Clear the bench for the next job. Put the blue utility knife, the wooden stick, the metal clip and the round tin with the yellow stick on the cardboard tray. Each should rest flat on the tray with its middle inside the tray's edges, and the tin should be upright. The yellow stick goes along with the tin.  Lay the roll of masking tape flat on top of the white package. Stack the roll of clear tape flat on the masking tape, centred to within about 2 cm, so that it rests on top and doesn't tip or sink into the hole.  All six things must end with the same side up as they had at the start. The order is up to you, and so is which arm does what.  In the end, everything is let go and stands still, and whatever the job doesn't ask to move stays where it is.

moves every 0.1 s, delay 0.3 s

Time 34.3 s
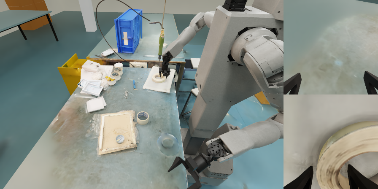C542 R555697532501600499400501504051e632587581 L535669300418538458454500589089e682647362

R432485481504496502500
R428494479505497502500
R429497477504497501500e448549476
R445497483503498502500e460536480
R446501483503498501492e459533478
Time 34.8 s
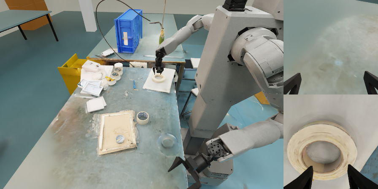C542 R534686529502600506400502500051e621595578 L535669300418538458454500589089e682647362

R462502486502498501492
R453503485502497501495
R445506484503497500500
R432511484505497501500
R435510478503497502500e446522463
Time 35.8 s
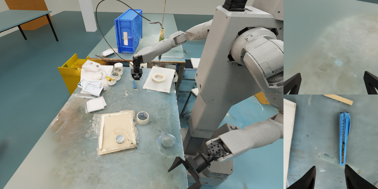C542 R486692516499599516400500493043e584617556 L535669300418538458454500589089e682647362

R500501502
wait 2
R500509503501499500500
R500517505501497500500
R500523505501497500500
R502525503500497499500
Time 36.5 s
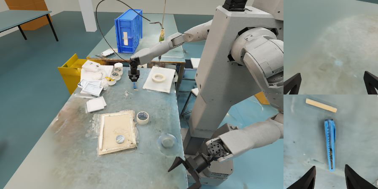C542 R484694516499599516400500492043e580619553 L535669300418538458454500589089e682647362

R502520500
R501514500
R500509500
R500508500
R500506500
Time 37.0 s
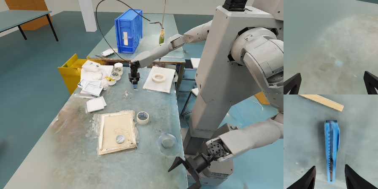C542 R484703518498599517401500488043e581622551 L535669300418538458454500589089e682647362

R501507499
R501505499500500500495
R501503499500500500495
R501502500500500500490
R500501499500500500490
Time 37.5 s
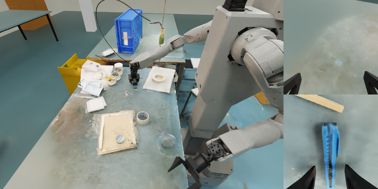C542 R483706518498599517401500488042e580623550 L535669300418538458454500589089e682647362

R500501499500500500490
R500501500500500500490
R500501500500500500490
R500501500500500500490
R500501500500500500491
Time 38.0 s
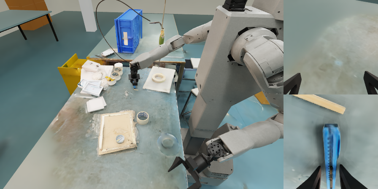C542 R484706518498599517401500488023e580623550 L535669300418538458454500589089e682647362

R501501500500500500492
R501501500500500500495
R501501500500500500495
R501501500500500500505
hold
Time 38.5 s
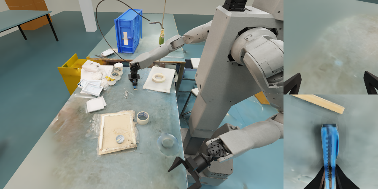C542 R483706518498599517401500488015e580623550 L535669300418538458454500589089e682647362

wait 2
R500491498
R500480497500499500500
R495467479500493500500
R489459466501489501500
R480459448500484502500
R477465432499481502500
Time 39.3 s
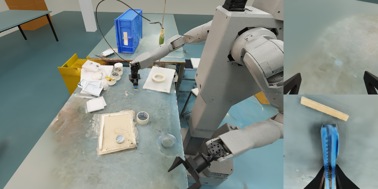C542 R486703515500599517401502485015e579622549 L535669300418538458454500589089e682647362

R478474426499480501500
R481479425499479500500
R481484426499479501500
R480485427500479501500
R479487427500479501500
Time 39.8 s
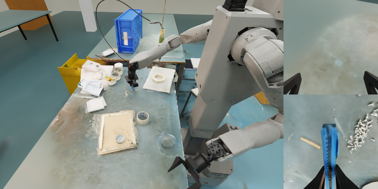C542 R478691490494599516409501459015e569621543 L535669300418538458454500589089e682647362

R479488426500479501500
R479491425500479501500
R480493426500479501500
R481496425499480501500
R481497425499480501500
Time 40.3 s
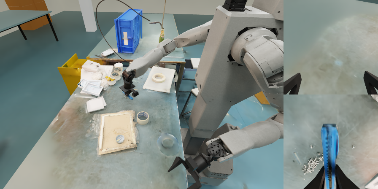C542 R471689456489599513430501429015e555622524 L535669300418538458454500589089e682647362

R481502427500480501500
R482504431501480501500
R487501452500487501500e487493457
R489506461500490501500
R488513466501490501500
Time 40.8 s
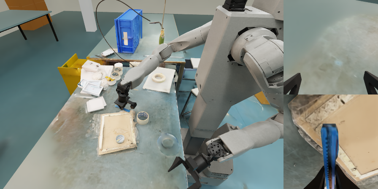C542 R463692420485599507461500408015e544622497 L535669300418538458454500589089e682647362

R490518481502494501500
R495516490
R498511496
R497509504
R496502504
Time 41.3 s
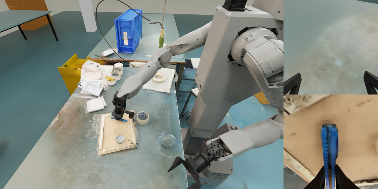C542 R460699406483598504473500404015e541621481 L535669300418538458454500589089e682647362

R496497501
R496495502
R496495502
R496495502
R497497501
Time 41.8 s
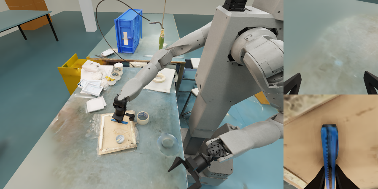C542 R460703405484599505473500404015e541622479 L535669300418538458454500589089e682647362

R498498500
R499498501
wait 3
R500499499500500500517
R500499500500500500517
R500499500500500500513
hold
